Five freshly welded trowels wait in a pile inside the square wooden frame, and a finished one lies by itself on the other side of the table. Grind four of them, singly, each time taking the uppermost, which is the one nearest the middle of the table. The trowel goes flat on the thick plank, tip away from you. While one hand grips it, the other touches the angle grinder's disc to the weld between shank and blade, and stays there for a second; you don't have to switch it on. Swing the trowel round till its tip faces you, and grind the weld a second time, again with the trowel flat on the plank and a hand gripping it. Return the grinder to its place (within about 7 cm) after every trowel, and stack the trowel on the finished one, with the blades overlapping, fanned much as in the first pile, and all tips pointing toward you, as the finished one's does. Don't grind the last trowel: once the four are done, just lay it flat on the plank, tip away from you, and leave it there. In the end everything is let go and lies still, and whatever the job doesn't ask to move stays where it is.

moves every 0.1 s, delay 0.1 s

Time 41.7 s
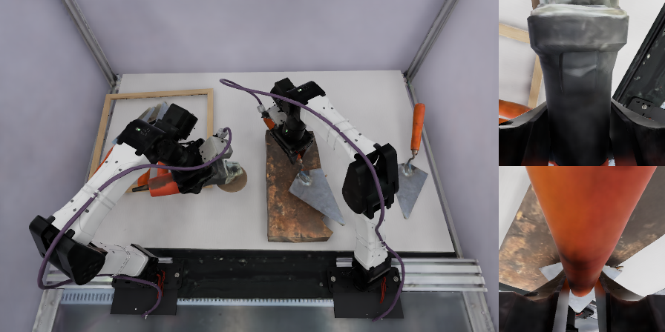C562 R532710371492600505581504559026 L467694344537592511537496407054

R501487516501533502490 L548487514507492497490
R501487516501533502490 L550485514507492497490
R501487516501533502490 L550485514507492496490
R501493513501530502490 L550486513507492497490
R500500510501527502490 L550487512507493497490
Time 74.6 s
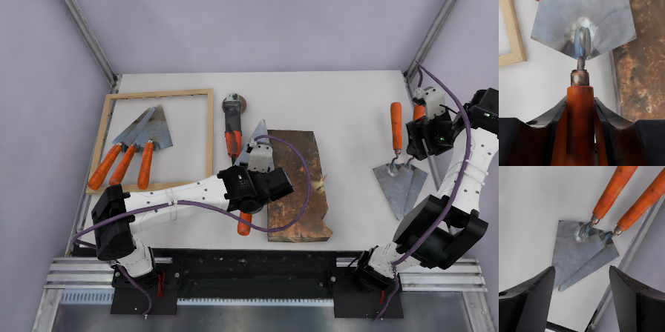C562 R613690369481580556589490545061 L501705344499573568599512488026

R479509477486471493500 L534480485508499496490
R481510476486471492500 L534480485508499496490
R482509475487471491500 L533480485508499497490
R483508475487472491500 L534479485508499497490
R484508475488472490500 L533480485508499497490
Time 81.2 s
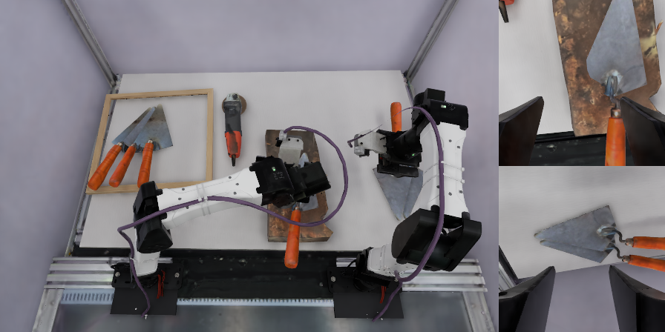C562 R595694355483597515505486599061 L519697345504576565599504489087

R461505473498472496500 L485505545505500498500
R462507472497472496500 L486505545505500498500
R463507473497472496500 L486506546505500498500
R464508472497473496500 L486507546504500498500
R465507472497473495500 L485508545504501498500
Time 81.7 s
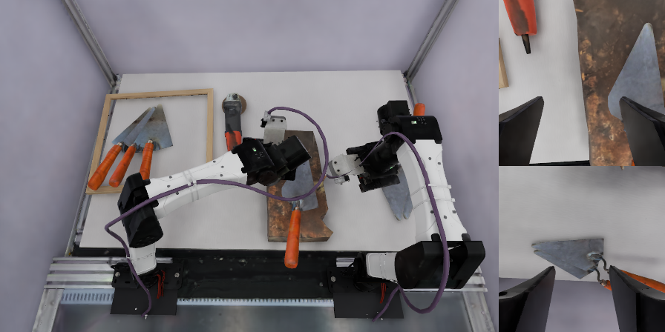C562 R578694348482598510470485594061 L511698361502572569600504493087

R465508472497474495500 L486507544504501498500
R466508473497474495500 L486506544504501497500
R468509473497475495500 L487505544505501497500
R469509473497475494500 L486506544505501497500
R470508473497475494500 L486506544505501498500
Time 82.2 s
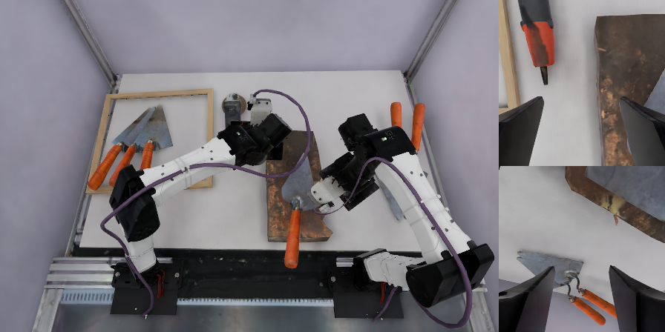C562 R562695340484599504439487578061 L503700377500569572600503497087

R470508474498475494500 L486505545505501497500
R471508474498476493500 L486506546505501497500
R472509475498476493500 L486510546504501498500
R472510476498477492500 L486514546503501499500
R472510478498478492500 L487517546503501500500
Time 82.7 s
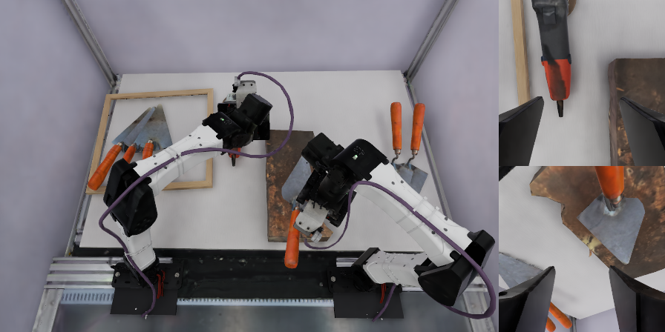C562 R546695332488599499415490551061 L495698392500564577600500500087

R471509479499478492500 L488520547503501500500
R471506481500478493500 L490520548503502500500
R480503488501485496500 L496515538503502499500
R485501492501488497500 L498510536503502498500
R490500495502490498500 L501507534504502498500
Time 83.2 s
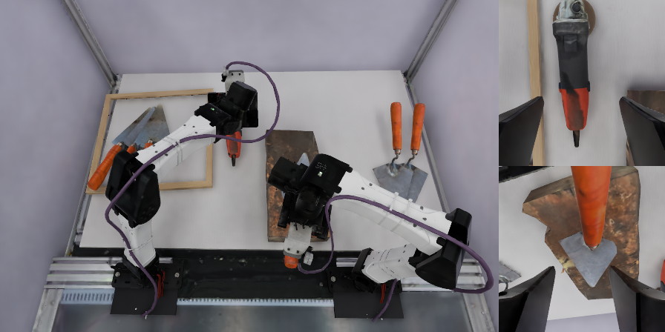C562 R534698324496600495403497526061 L487702405497563578600502503087

R488500495502490498500 L500506534504502497500
R489501494501490498500 L498509532503502498500
R493501497501493498500 L498511528502502499500
R497500499501495499500 L501510526502502499500
R499500500501496499500 L502509523503502498500
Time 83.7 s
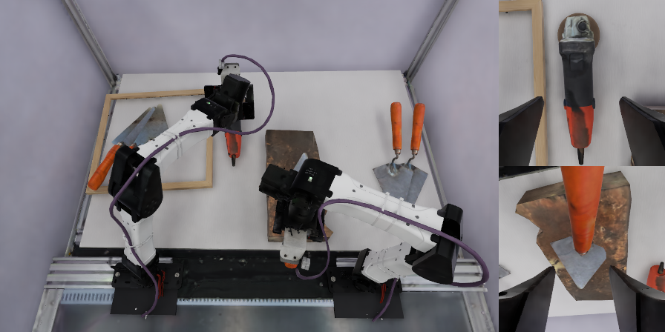C562 R531698322498600496402499518061 L484701412497561580600501503087

R500499500501497500500 L502509522503501498500
R500499500501497499500 L500509522502501498500
R500499500501497500500 L500510522
L501511521
L502511518
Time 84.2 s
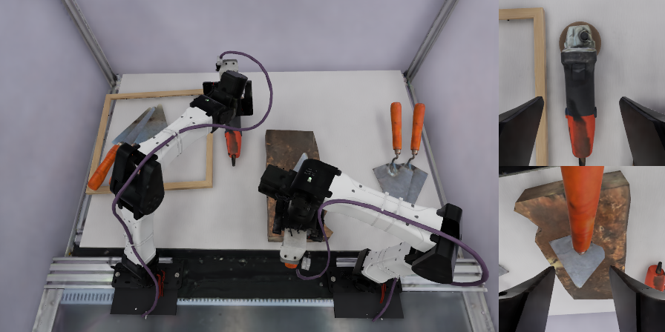C562 R530698322498600496401499516061 L483701415497559580600500504087

L503510515
L504510513
L504509513
L504510513
L504510513
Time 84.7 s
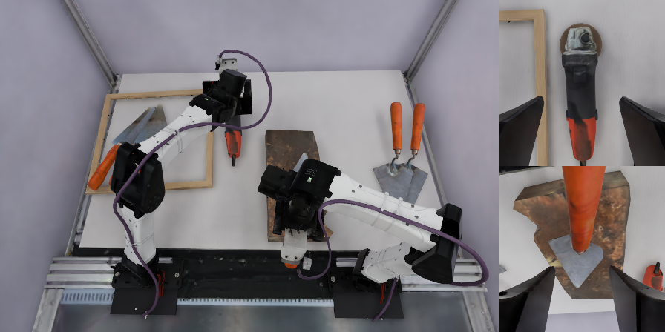C562 R530698322498600497401499515061 L483701416497559580600500503087

L503509511
L502506508
L502500504
L502496502
L501496501
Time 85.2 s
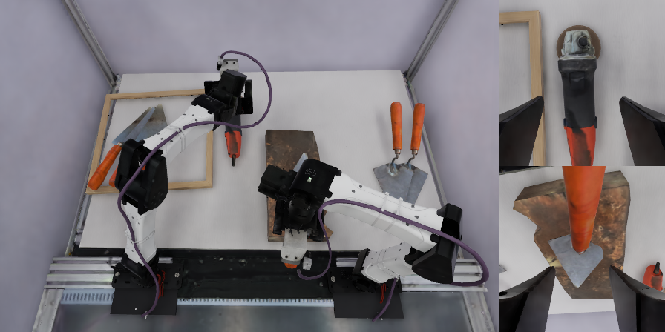C562 R530698322498600497401499515061 L484705419499559580600499502087

L500498499
hold
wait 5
R502511504500501500494 L499512499495499501500
R502521508500502501494 L498525500490498501500
R502531511500503502495 L498539500485497501500
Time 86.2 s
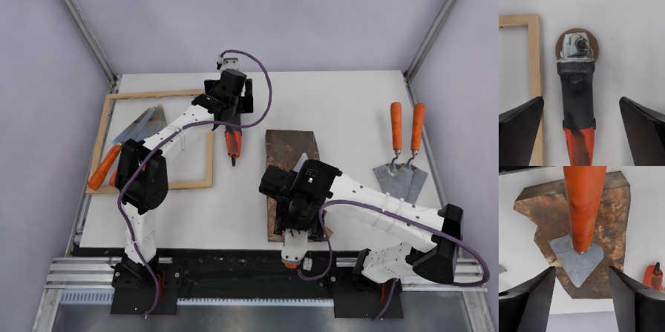C562 R531699322499600497401499515057 L484704420499559581600499502087

R498535514501502504500 L497553500480496501500
R494532513502501505500 L494563496480496501500
R492527510502500505500 L494561493483496501500
R490516508502500505500 L495545491488497500500
R492512507502500505500 L498537492492498500500
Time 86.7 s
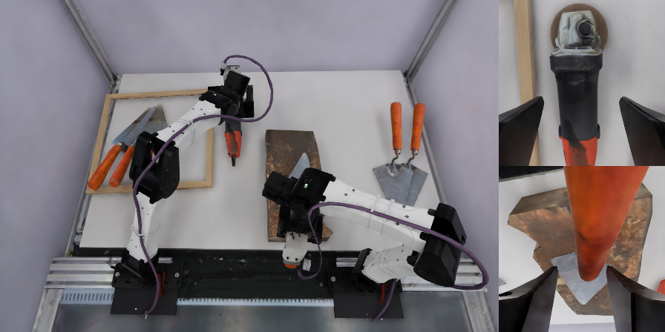C562 R533711324500600496401500517055 L484719422496571570600501505087

R493511506501500504500 L498535493494498500500
R496512504 L497538494495498500500
R496510504 L497541493495498500500
R497507504 L497540493495499500500
R497505503 L497534495496499500500
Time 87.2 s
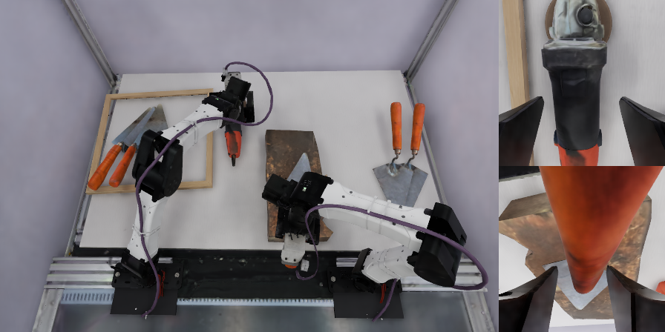C562 R532715325497600497401498516055 L484726421496573568600501505087

R498503503 L497529496497498500500
R498503502 L497528496497498500500
R498503502 L496529495496498500500
R498503502 L495530494496498501500
R499502502 L495529494496498501500
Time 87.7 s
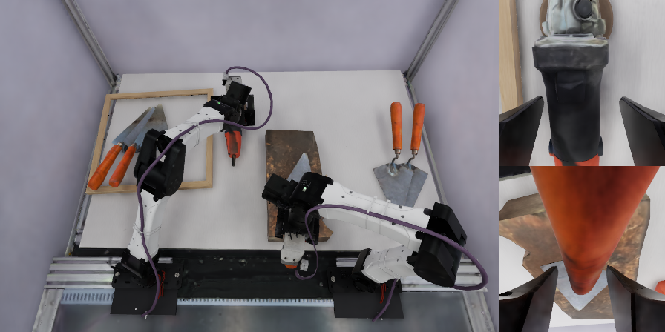C562 R531715325497600498401497516055 L484730422497573569600500505087

R499502500 L495526494496498501500
R499502499 L495523494496498501500
R499502499 L495521494496498501500
L495520493496498501500
L494520493496498501500
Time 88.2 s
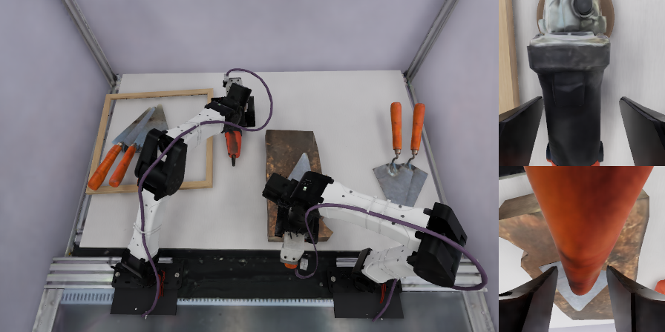C562 R531716326496600498401496517055 L484732422497573569600500505087

L495519493496499501500
L496514495497499501500
L498505498
hold
L501496501
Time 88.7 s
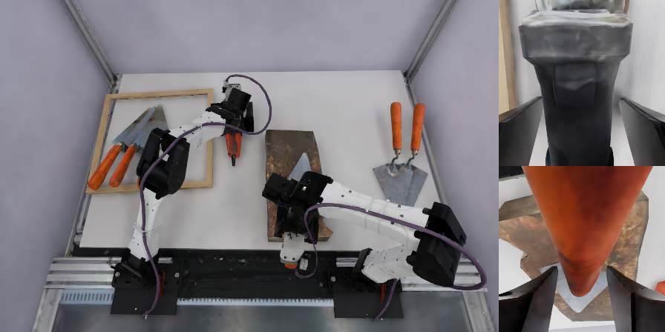C562 R531716326496600497401496516055 L483738420495575566600501506087

L501496501
L501496501
L500496501
L500497501
L501497501
L501497501
L501497501
L500497501
R501499500501500500460 L500497501500500500460
R501499500501501500460 L500497501500500500460
R501499500501501500460 L500497501500500500460
R500499501501501500476 L500497501500500500460
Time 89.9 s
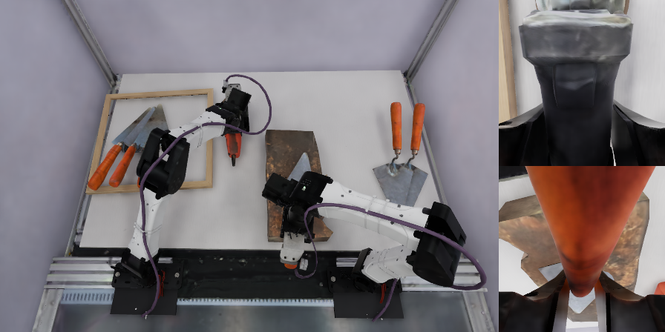C562 R531716326496600497401496517025 L483738420495575566600501506056

R500499501501500500476 L501497501500500499460
R500499501501500500476 L501497501500500500460
L500484500
L500471499
L500457497500501500490
L501443497502502500490
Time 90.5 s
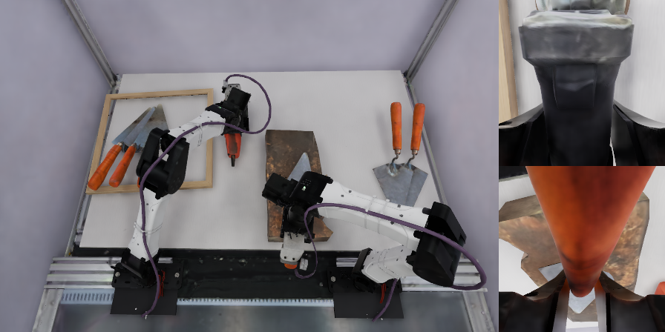C562 R531716326496600497401496517025 L483738419495577563600502506056

L502430498504505499490
L504417499506508498490
L505418504509508497490
L507420510513506496490
L509421516516503494490
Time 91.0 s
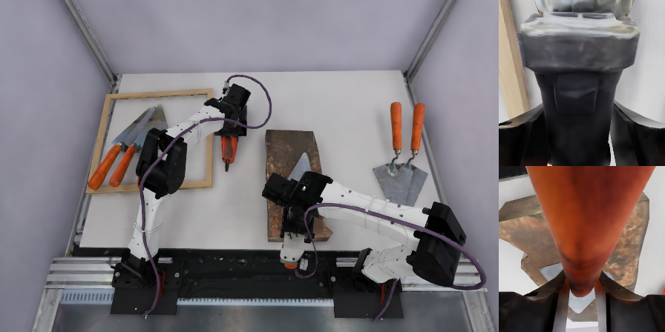C562 R531716326496600497401496517025 L481737412494585552600507500056

L510421519518502493490
L511421520519502492490
L511421522520501492490
L511422522520501492490
L511424524520500492490
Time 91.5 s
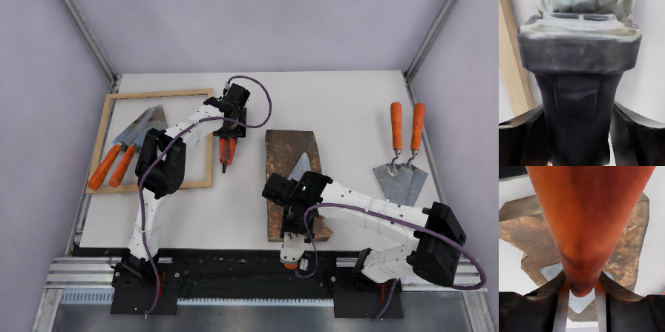C562 R531716326496600497401496517025 L480736410494587548600508497055

L512427527521499491490
L510421521519503492490
L507422511514507494490
L506429499509513496490
L506439488503517498490
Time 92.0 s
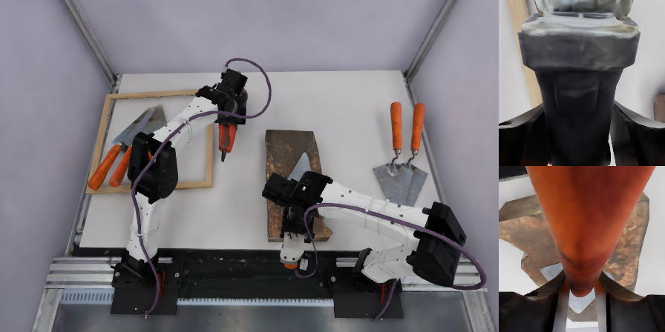C562 R531716326496600497401496517025 L482716414500581559600504494055

L509457477498523499490
L511471470495526501490
L513483466495529501490
L515489465495531502490
L519490464496532501490
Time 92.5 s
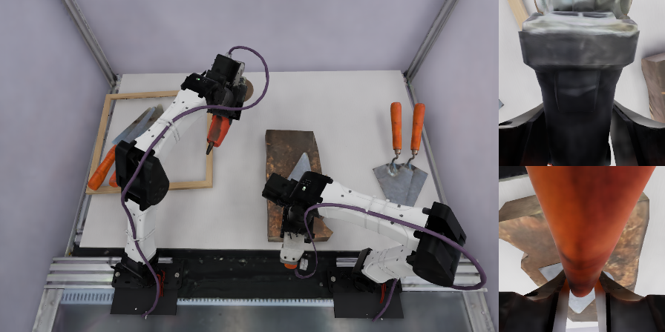C562 R531716326496600497401496517025 L482701406512582555595506470055

L521493462495533501490
L522498460494534501490
L522504458493534502490
L521508458492534503490
L520509457492534503490
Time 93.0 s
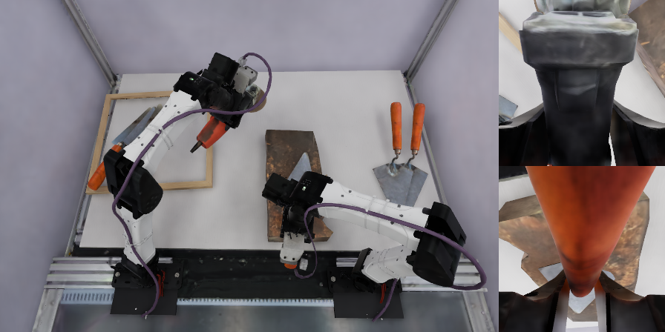C562 R531716326496600497401496517025 L486693395525585547579510440055

L519509456492534503490
L519508455492534503490
L519506454492534503490
L520507453492534503490
L520507453491534504490
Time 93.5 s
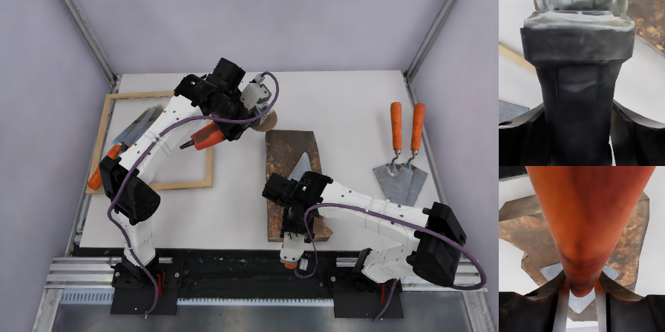C562 R531716326496600497401496517025 L489690383531588534552514416055

L520507453491534504490
L520510457492534503490
L520511460492533503490
L518514466493530502490
L517517470492528502490
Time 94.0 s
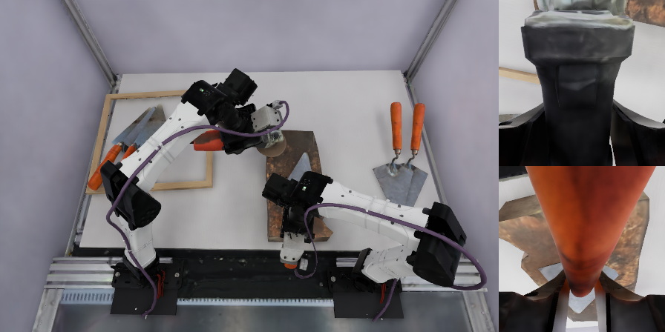C562 R531716326496600497401496517025 L493689371532592522518517403055

L516520472492526502490
L515523473491524502490
L512523475490519501490
L511525474489517501490
L510527473488516502490
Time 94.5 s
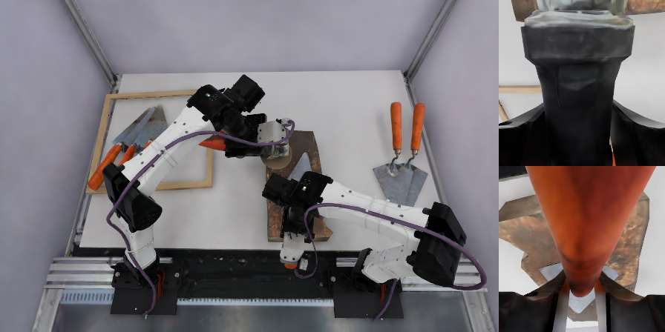C562 R531716326496600497401496517025 L496689368533593518494521402055

L509529472488516503490
L508529472487513503490
L508531471486513503490
L507532471486514503490
L507533471487515504490
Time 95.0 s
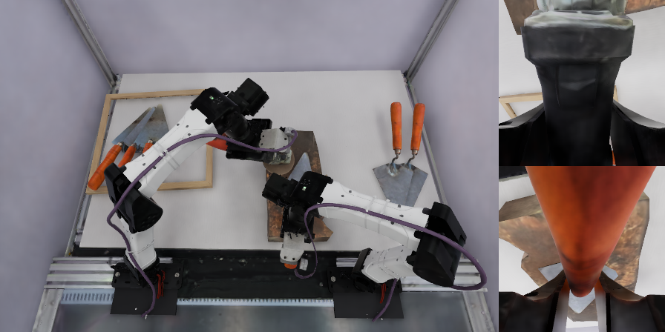C562 R531716326496600497401496517025 L498689366533593516481523405055

L506532472486512503490
L506530473486509502490
L505527475486506502490
L503527477486505502490
L503527477486504501490
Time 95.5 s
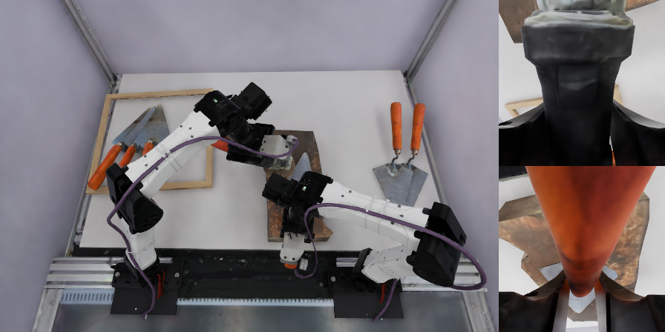C562 R531716326496600497401496517025 L499691365532594514473523406055

L503527477486504501490
L503525478486504501490
L505518481489503500490
L506511486491503499490
L504508491493502499490
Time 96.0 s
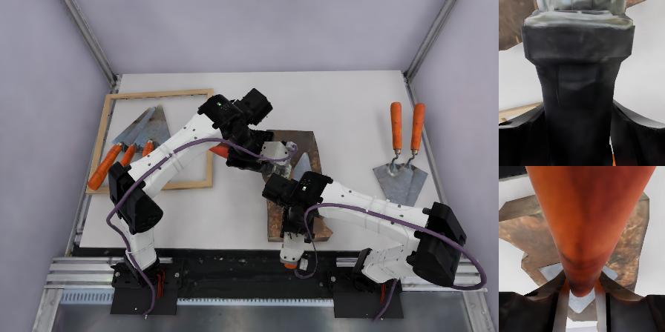C562 R531716326496600497401496517025 L499695361530595507471516406055

L502507494495501500490
L499507497496500501490
L498507498497499502490
L497507499498499502490
L498506500498499502490
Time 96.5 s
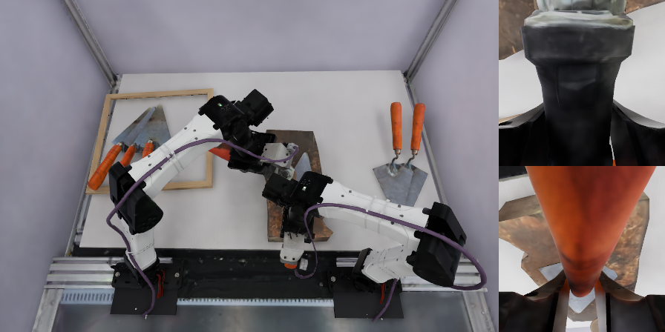C562 R531716326496600497401496517025 L500695359533594503469514406055

L498506500
L499504501
L501503501
L501503501
L501503501
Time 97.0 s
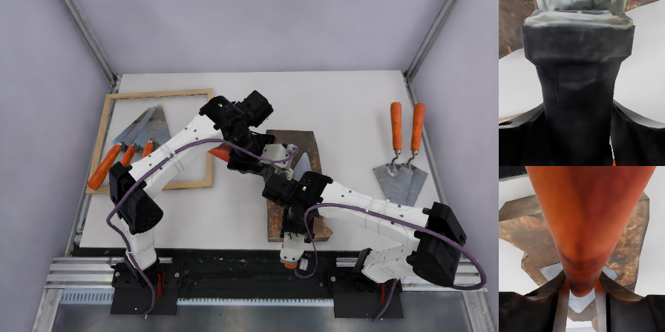C562 R531716326496600497401496517025 L500696359532595502469512406055

L501502501
hold
hold
hold
L500498501
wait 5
L502504499
L504509497500500501490
L506515495
